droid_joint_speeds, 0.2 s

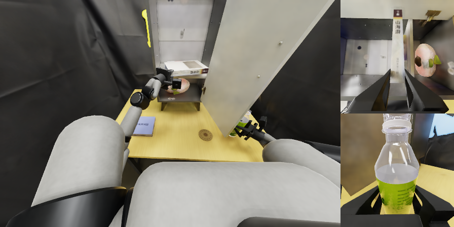R joints 21 95 -19 -105 76 -55 -43, 432 -328 152, 72 70 0, 70 -72 -1, 58. L joints -4 26 -8 -134 -55 -6 -33, 597 54 384, 83 -56 -1, -1 0 -100, 30. Torso joints 621. Base. Camera 63 61 597, 71 1 -70, 0 -100 -1

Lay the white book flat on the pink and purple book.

[-0.09, -0.14, 0.11, -0.05, -0.18, 0.26, 0.23, 0.38, -0.33, -0.23, -0.15, 0.52, -0.19, 0.05, 0.11, 1.00, 0.000, 0.000, 0.000, 0.00]
